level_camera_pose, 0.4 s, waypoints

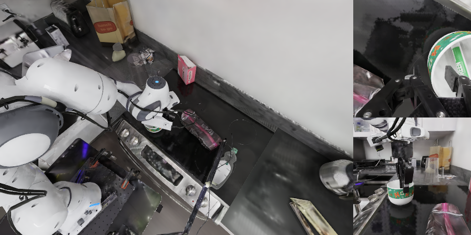R -73 820 390, 0 100 0, -96 0 26, 43. Camera 914, 0 89 45, 100 0 0
R482705347500600500404500526043

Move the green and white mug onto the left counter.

R481712347500600500404500526004
